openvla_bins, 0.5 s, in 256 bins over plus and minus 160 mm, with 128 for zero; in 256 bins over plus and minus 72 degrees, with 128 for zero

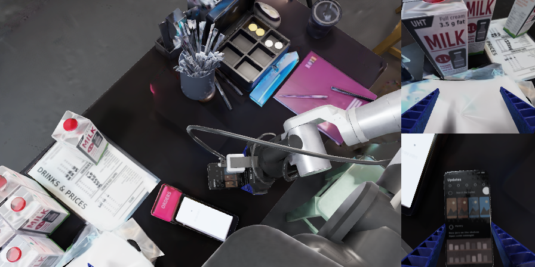R 113 111 1013, -43 32 84, -7 -94 33, 74. L -304 345 862, -48 -42 77, 79 -59 17, 103. Camera 1038, 0 -32 -95

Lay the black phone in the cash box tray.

129 122 124 127 129 133 81 128 128 128 128 128 128 255
